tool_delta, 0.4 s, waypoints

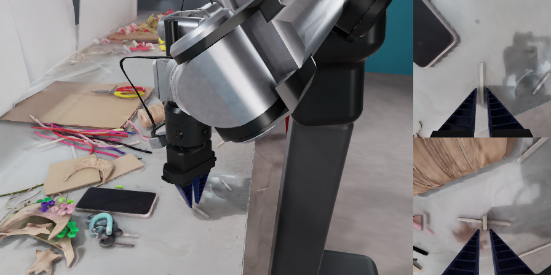R -53 502 917, 0 100 -1, 94 0 35, 20. L -28 502 595, 0 100 0, 71 0 71, 19. Camera 520, 0 50 87, 100 0 0

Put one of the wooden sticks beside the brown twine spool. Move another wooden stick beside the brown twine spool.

R499501507500500499480 L501501505500500499481
